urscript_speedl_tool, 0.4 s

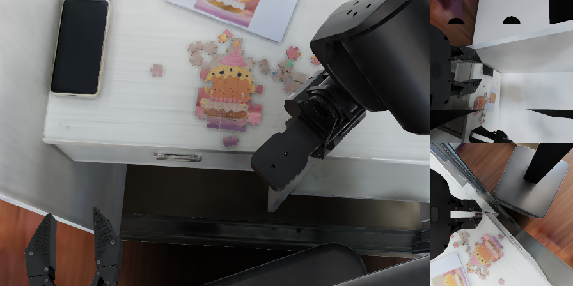R 134 757 197, 1 100 -1, -70 2 72, 14. L -171 655 69, -14 26 95, 99 2 14, 50. Camera 797, 0 97 25, 100 0 0

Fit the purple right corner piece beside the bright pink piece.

speedl(in_tool([0.012, 0.039, 0.006, 0.00, 0.00, 0.72]), a=5) # right
rq_move(230) # right
speedl(in_tool([0.000, 0.000, 0.000, 0.00, 0.00, 0.00]), a=5) # left
rq_move(137) # left
